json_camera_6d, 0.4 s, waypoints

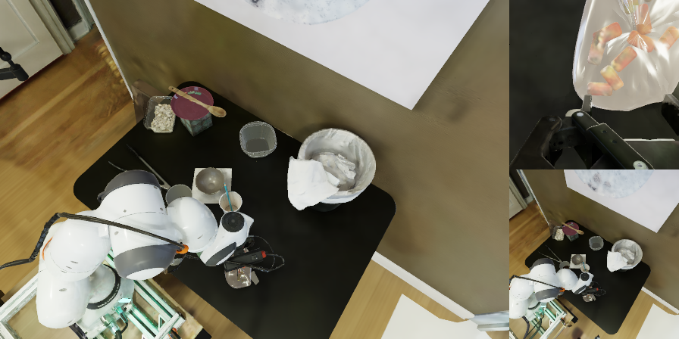R -75 317 1275, -3 47 88, -96 24 -16, 70. Camera 1291, 2 -47 -88
{"arm": {"position": [-0.075, 0.317, 1.275], "rotation": [0.287, 0.852, -0.438, -0.957, 0.239, -0.162], "gripper": 0.070}}

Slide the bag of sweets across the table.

{"arm": {"position": [-0.043, 0.376, 1.252], "rotation": [0.118, 0.880, -0.460, -0.993, 0.093, -0.077], "gripper": 0.071}}
